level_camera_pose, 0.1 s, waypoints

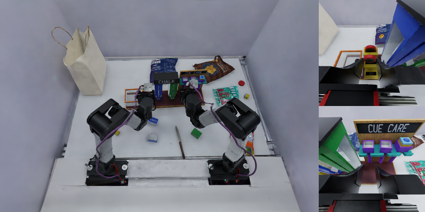R 146 843 581, -6 15 99, 100 0 6, 36. L -81 858 572, -7 15 99, 100 1 6, 40. Camera 954, 0 87 49, 100 0 0
R536711395494515599600500506036 L480714393493515599600501506040

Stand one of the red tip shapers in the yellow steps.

R536711395493515599600500507036 L480717393494515599600500506026
